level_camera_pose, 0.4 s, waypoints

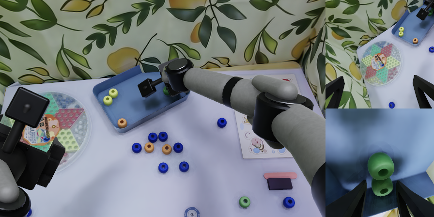R 42 801 588, 8 95 32, -39 -26 88, 39. L -225 459 243, -8 59 80, 87 43 -23, 89. Camera 827, 0 85 53, 100 0 0
R510700397508595532461474588039 L444615311492559580587543477089

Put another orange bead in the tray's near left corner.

R510694395508595531461474588040
